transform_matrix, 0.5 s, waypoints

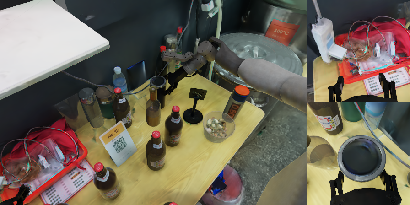R 587 -330 130, 44 55 -71, 78 -62 0, 72. L 565 341 209, 78 -21 -59, -25 -97 1, 72. Camera 168 163 798, 45 -46 -77, -72 -70 0
right matrix: 0.445 0.782 0.437 0.587 0.556 -0.623 0.551 -0.330 0.703 -0.002 -0.712 0.130; gripper: 0.072
left matrix: 0.569 -0.255 0.782 0.565 -0.141 -0.967 -0.212 0.341 0.810 0.011 -0.586 0.209; gripper: 0.072

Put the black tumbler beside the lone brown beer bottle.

right matrix: 0.437 0.783 0.442 0.588 0.552 -0.622 0.556 -0.329 0.710 0.001 -0.704 0.146; gripper: 0.050
